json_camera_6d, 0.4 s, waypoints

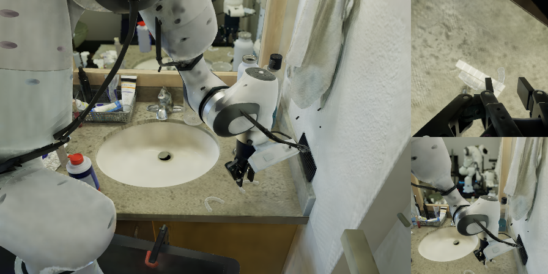R 114 123 890, -2 76 64, -86 32 -40, 35. Camera 714, 1 -77 -64
{"arm": {"position": [0.114, 0.123, 0.890], "rotation": [0.508, 0.562, -0.652, -0.861, 0.315, -0.399], "gripper": 0.035}}

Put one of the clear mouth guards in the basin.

{"arm": {"position": [0.116, 0.156, 0.919], "rotation": [0.508, 0.562, -0.653, -0.861, 0.314, -0.399], "gripper": 0.035}}
